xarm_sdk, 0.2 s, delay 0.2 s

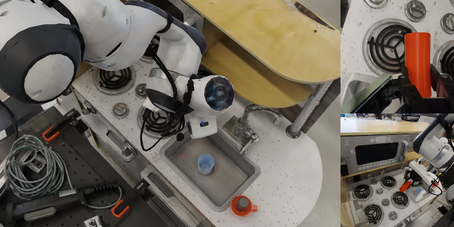R 586 12 104, 6 44 -90, 93 30 21, 32. Camera 229 -361 1155, 29 32 -90, 74 -67 0
arm.set_servo_cartesian([586.4, 11.7, 103.7, 166.9, -23.0, 113.0])
arm.set_gripper_position(314)

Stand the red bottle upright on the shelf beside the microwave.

arm.set_servo_cartesian([541.7, -6.1, 161.3, 152.8, -12.8, 129.3])
arm.set_gripper_position(2)
